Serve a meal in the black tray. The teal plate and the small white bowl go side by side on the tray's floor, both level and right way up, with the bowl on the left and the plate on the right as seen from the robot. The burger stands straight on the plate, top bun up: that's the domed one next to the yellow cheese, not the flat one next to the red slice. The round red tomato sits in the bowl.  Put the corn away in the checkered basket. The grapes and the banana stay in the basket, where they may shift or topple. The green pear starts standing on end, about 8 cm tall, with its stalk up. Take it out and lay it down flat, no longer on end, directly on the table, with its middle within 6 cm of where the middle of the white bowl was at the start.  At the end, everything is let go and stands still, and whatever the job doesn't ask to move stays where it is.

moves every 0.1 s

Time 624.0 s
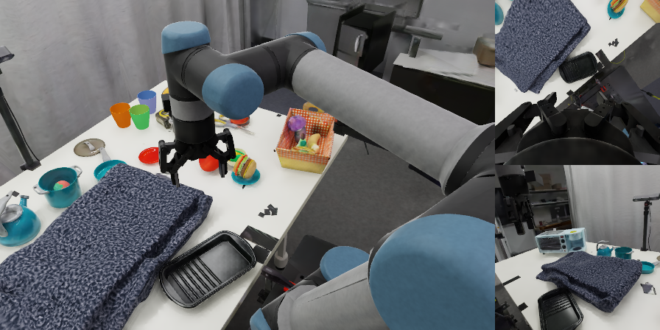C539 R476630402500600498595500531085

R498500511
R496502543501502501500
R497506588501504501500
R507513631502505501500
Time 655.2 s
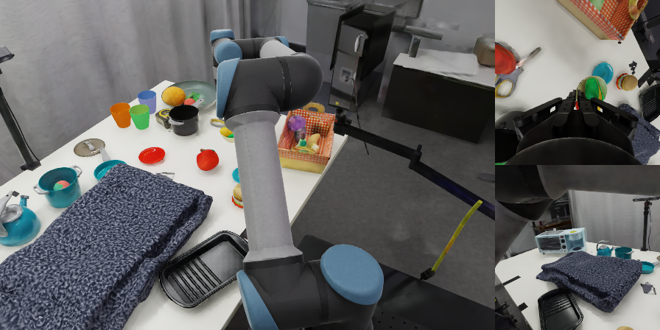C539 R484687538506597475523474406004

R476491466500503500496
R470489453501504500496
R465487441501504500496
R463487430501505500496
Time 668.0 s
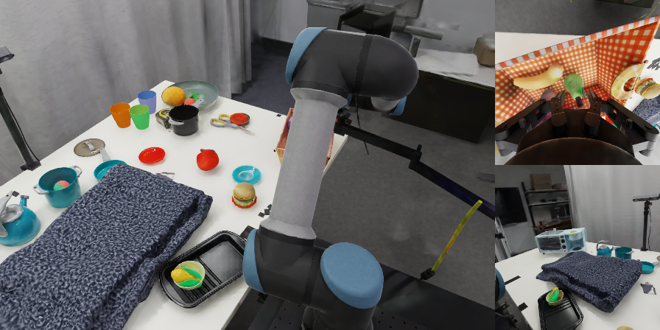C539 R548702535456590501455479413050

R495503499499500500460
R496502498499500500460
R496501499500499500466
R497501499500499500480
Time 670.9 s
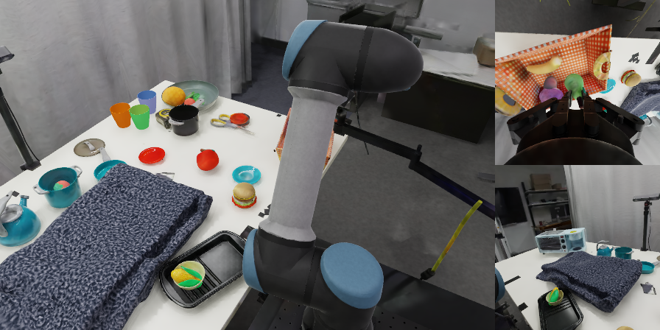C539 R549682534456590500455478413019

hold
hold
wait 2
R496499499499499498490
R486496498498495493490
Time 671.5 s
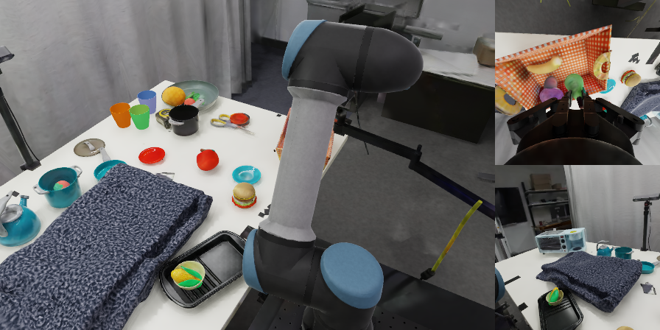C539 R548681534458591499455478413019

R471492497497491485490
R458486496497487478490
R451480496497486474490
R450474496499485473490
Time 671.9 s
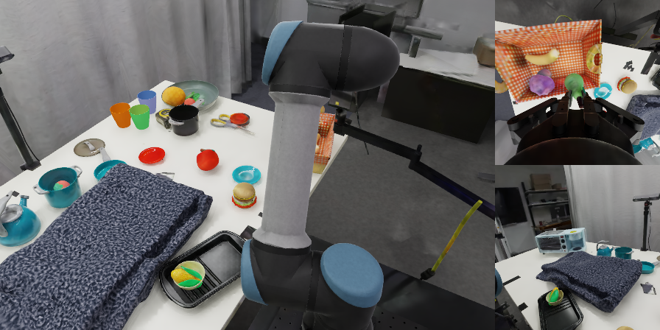C539 R535676533484598491464486408019

R453471497501487475490
R460472497502489479490
R473480498502493486490
R486490499501497494490
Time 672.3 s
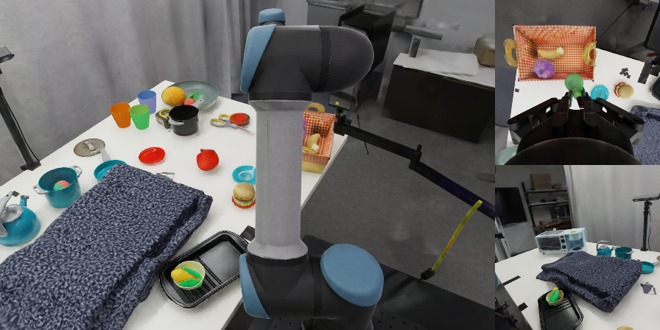C539 R523667532508599492473495404018

R495498499
R497500499
R498501499
R498501499
R498501499
R498501499
R499501499
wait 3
R496506500500499498490
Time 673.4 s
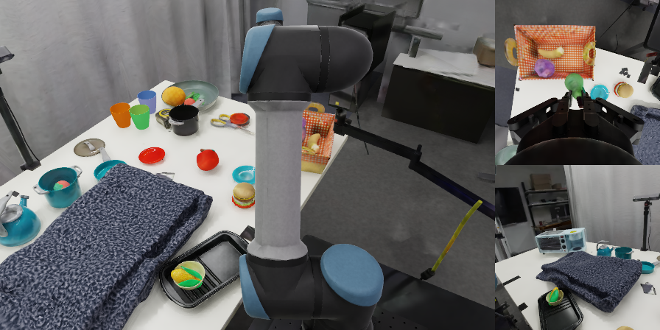C539 R522667532509599493473495404018

R487521500498496492490
R475541500497492485490
R463557500496489478490
R455564499497487474490
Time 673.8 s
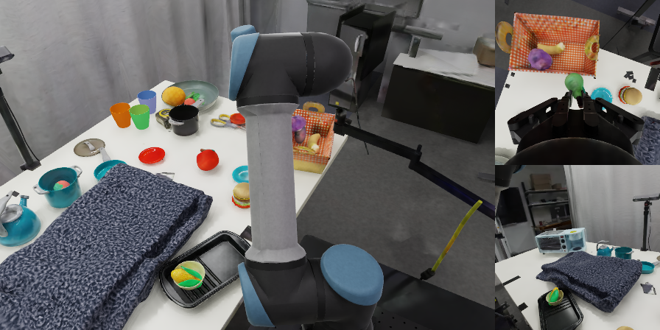C539 R513681532528595491482496402018

R451564498499486473490
R453558496501486475490
R459547495502487479490
R472531497501491486490
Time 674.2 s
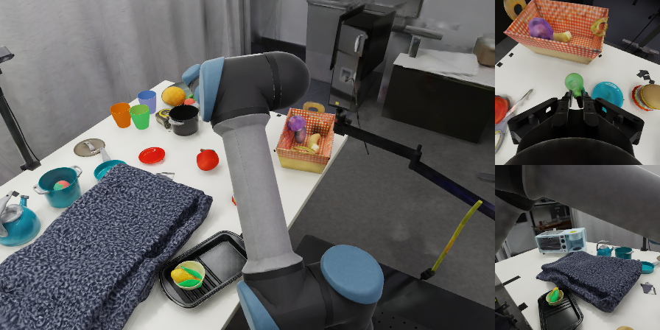C539 R497700530556583499498499400018

R487515499501496493490
R497505501
R500502501
R500502501
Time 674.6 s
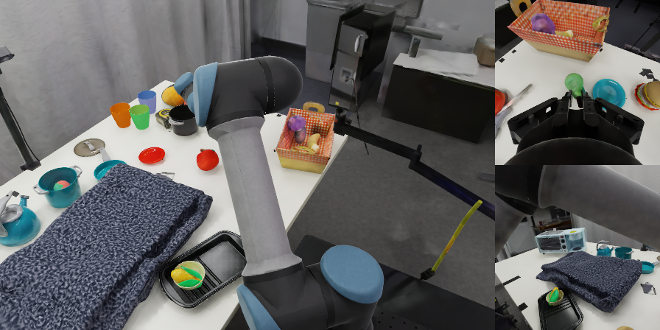C539 R495702530559581500500500400018

R500502501
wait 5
R500505500
R500509500
R500511500
R500511499
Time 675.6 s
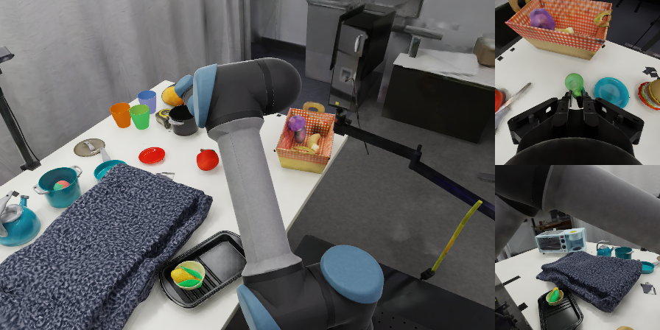C539 R495705531559581501500501400018

R500510499
R500509498
R501507498
R501505498
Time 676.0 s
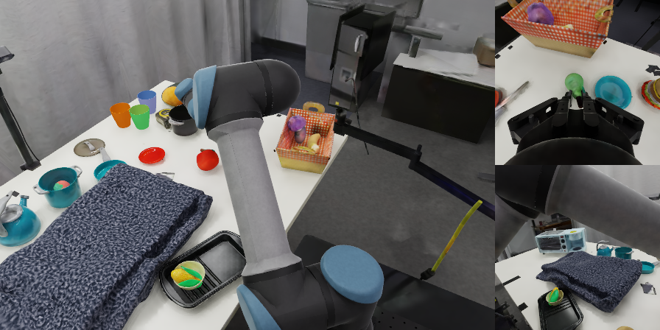C539 R495707531559581501500501400018

R501503499
R501502499
R501501498499500500540
R501501498499500500540
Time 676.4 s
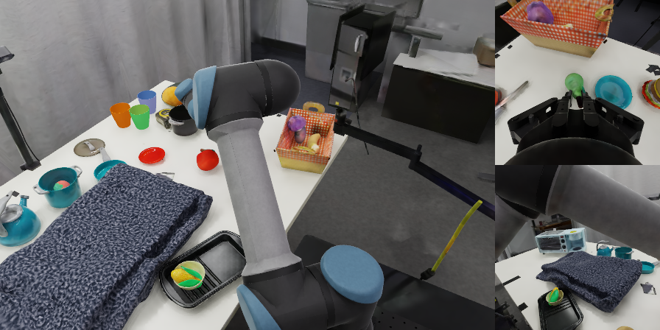C539 R495707531559581500500500400022

R501501499499500500540
R500500500500500500534
R499495500500500500522
R498489500500500500510
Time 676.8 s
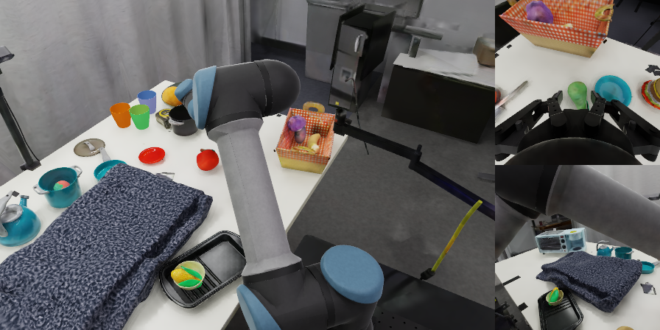C539 R495707530559581500500500400061

R497485500
R496483500
R496482501
R496481501
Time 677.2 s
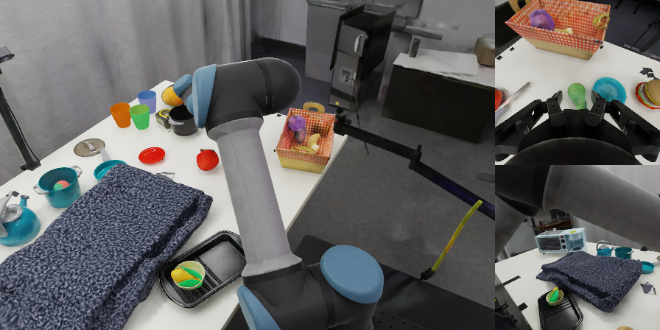C539 R494703530559580499500499400061

R497480502
R497480501
R497480501
R497480501
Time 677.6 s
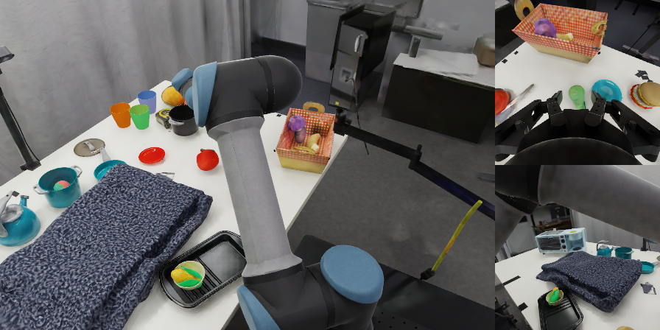C539 R494698530559580499500499400061

R497480502
R498480502
R498480501
R498479501
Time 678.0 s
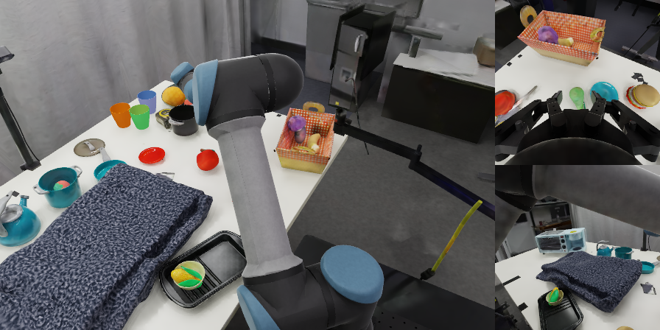C539 R494693530559580499500499400061

R498479501
R498479502
R498480501501500501460
R498480501501500501460
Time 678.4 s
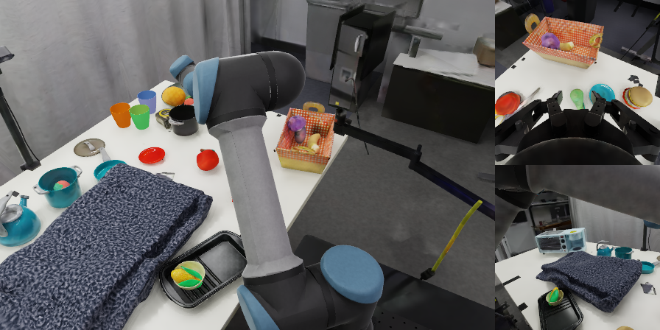C539 R494687530559581500500499400054

R499485501501500501460
R499490501501500500470
R499494501501500500485
R499495501501500500495
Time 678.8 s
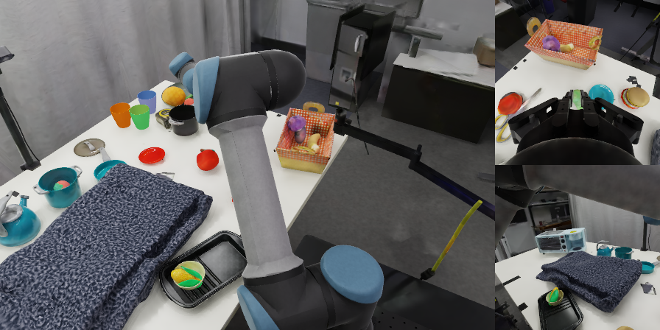C539 R494685530559581500500499400016

R499495502
R499495502
R499496501
hold
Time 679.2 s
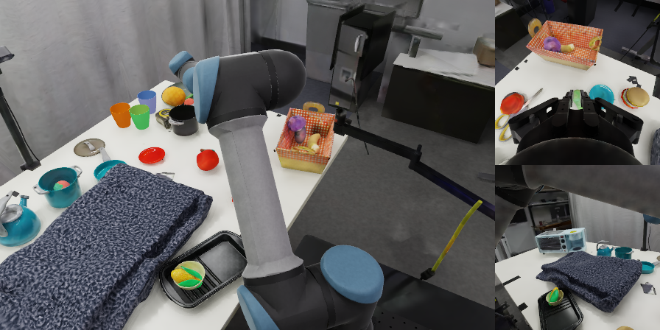C539 R493684530559581500500500400016

hold
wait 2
R502503499499501502500
R508512495497505506500
R515523490495511512500
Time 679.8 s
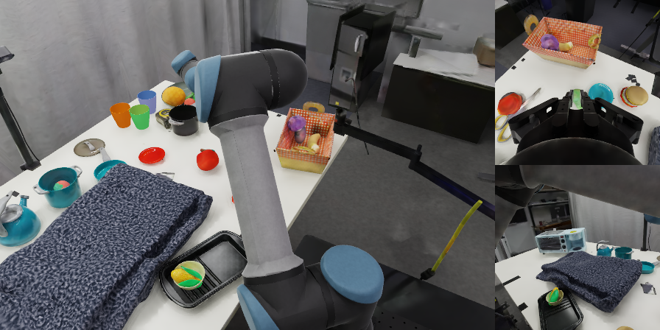C539 R494686529555583497497498400016

R522533485493516518500
R524538482491520522500
R524538481491523525500
R520534481491525527500
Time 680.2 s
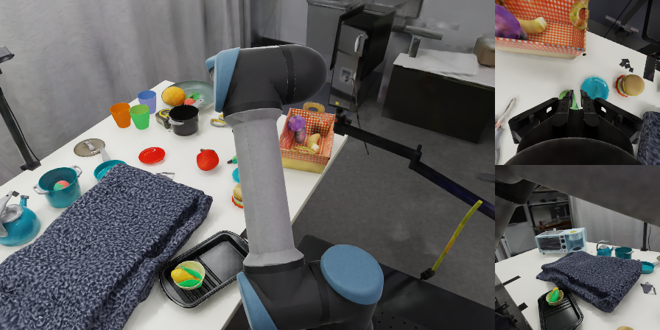C539 R502699523527594478475484404016

R517528483492525527500
R513520487493524525500
R510514492495521522500
R508508495496517517500
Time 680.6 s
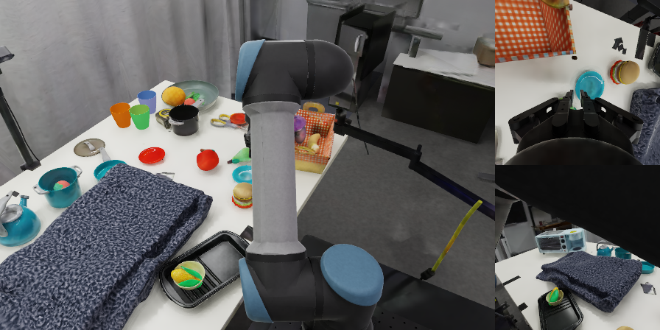C539 R505705519490594468457467416016

R506505497498511511500
R504502498499505505500
R502502498
R502501499
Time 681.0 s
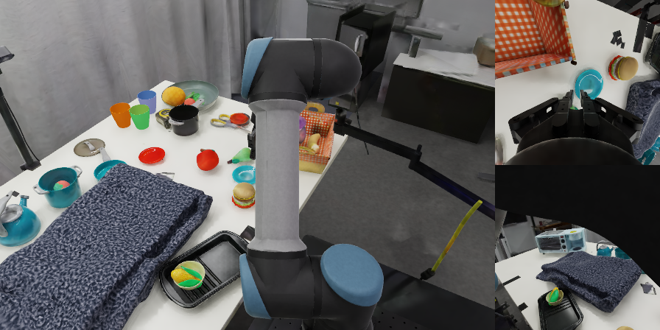C539 R506706519481593468454463419016

R502502499
R502502499
R502501499
hold
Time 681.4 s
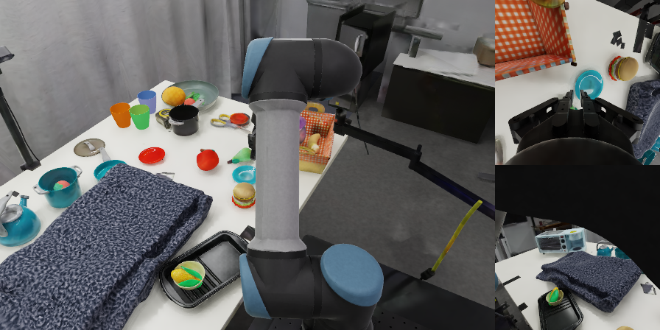C539 R506706519481593468454463419016

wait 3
R499505498
R498510496
R497514495
R497516494
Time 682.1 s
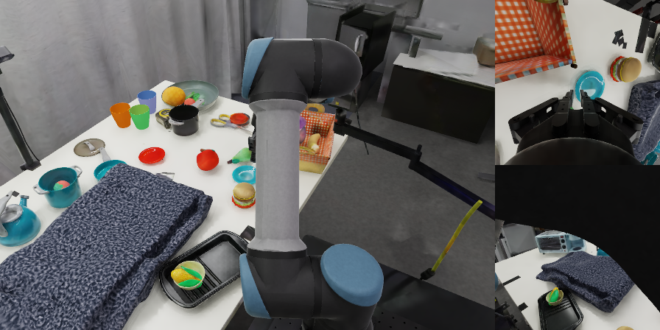C539 R506709518481593468454463419016

R496514495
R496513495
R496511496
R496512495
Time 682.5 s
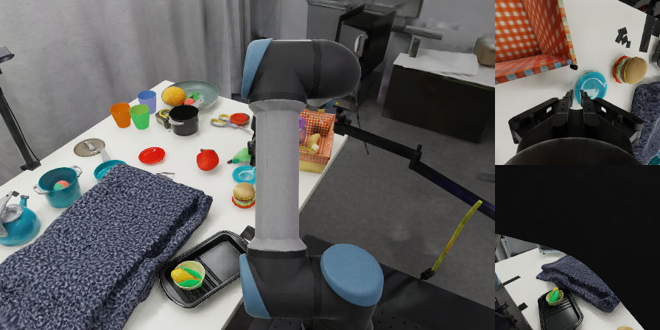C539 R506712516481593468454463419016

R496510496
R496508497
R496505498
R497504498
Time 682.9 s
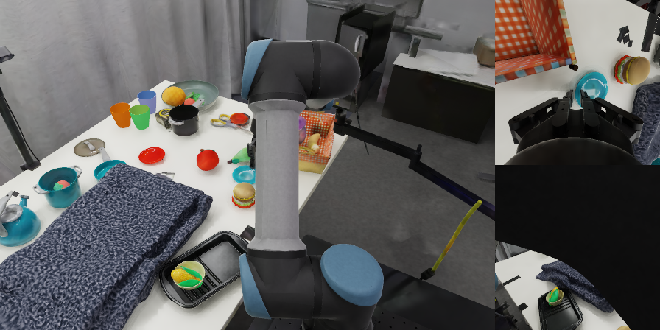C539 R506714516481593468454463419016

R497504498499500500484
R497504498499500500484
R498502499499500500484
R499501499500500500493
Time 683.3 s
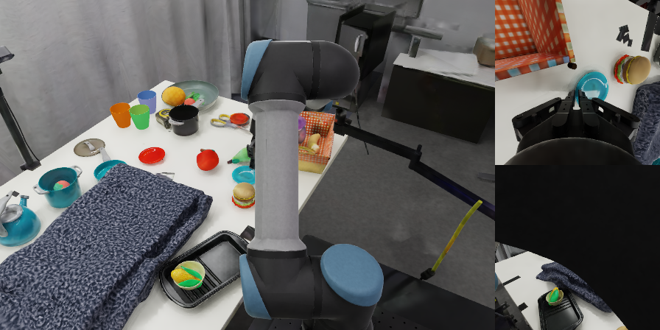C539 R505714516481593468454463420007

R499495499500500500493
R498490499500500500493
R498485498
R499483499
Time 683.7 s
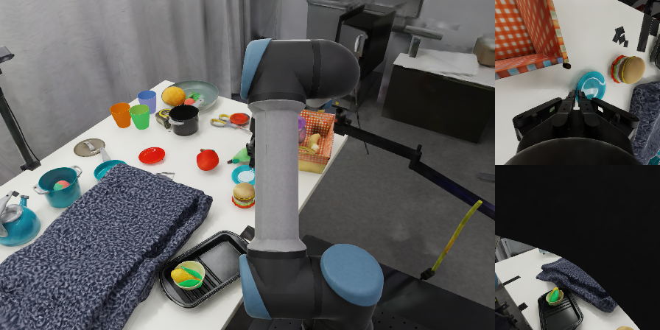C539 R505712515481593467454462420006

R499482500
R499481500
R499481501
R499480501
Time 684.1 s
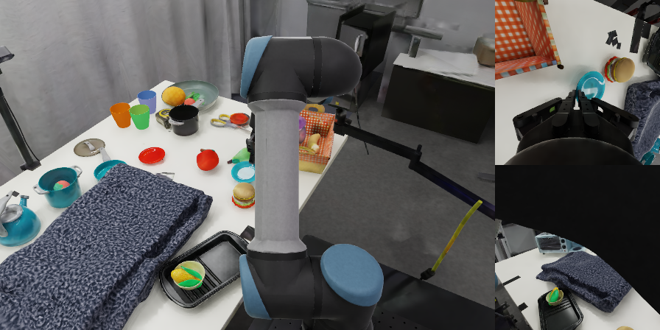C539 R505707514481592467454462420006

R499480502
R498479501
R498479502
R498479501
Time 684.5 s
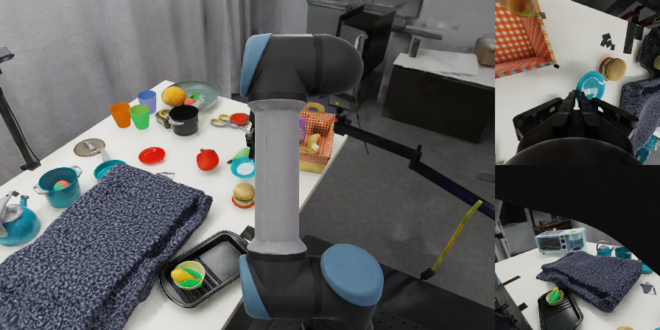C539 R504701514481592467454462420005

R499479502
R499479501
R499480501
R499480501
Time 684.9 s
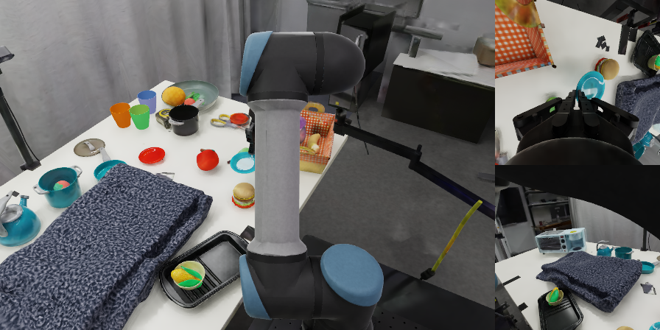C539 R504696513481592467454462420005

R498479501
R498479502
R498479501
R499479501
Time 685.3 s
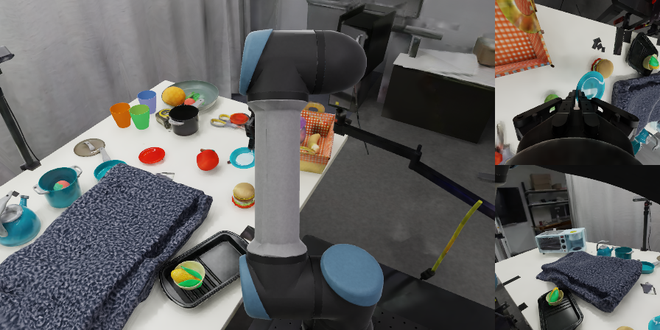C539 R504690513481592467454462420005

R499479501
R499479501
R499485502
R499490502
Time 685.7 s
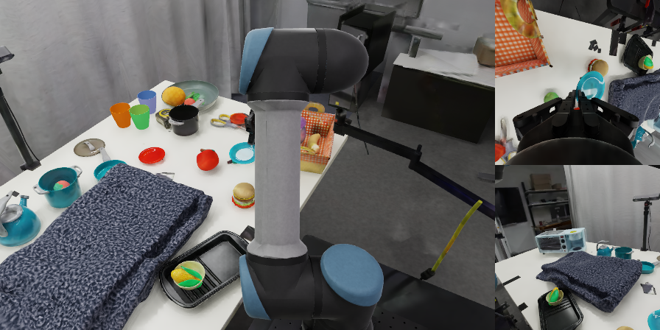C539 R504686512481592467454462420005

R499495502
R499495502
R499495502
R499497501
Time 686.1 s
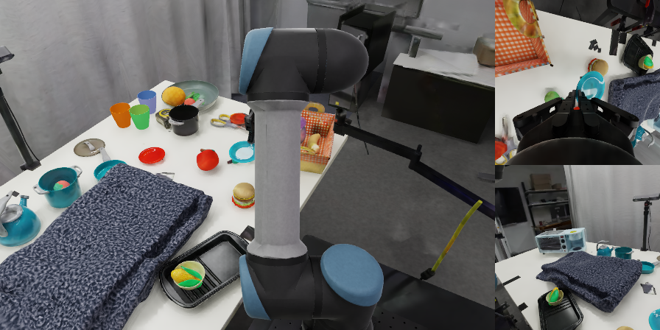C539 R503685513481593467454462420005

hold
hold
hold
hold
